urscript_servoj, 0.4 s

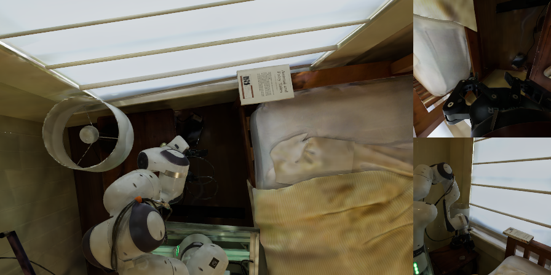R joints 58 39 -39 -144 -50 164 70, 399 21 -96, 14 -55 -82, -5 82 -57, 76. Camera 395 -7 1348, 5 0 -100, 6 -100 0
servoj([1.0153, 0.6857, -0.6785, -2.5140, -0.8701, 2.8609, 1.2136])
rq_move(36)

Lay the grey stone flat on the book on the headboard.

servoj([0.8441, 0.7162, -0.5089, -2.4896, -0.7560, 3.0356, 1.2009])
rq_move(35)
